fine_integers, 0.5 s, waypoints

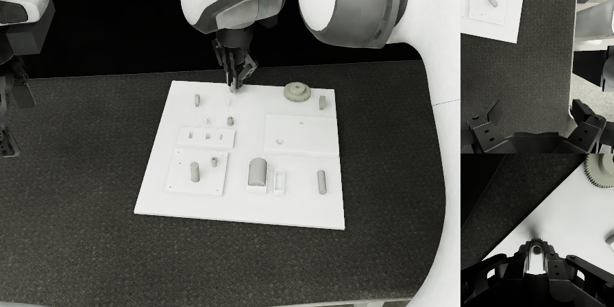R 697 -52 50, -1 1 -100, -82 -57 0, 14. L 323 255 296, -4 -1 -100, -100 -1 4, 85. Camera -124 14 706, 67 -4 -74, -8 -100 -1
69682,-5242,5022,-27846,14509,185,1414,32257,25547,29560,22045,-21846,-275,8493

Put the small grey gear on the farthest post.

69777,-5373,3769,-27850,14518,126,33,32256,25547,29561,22045,-21846,-275,8496
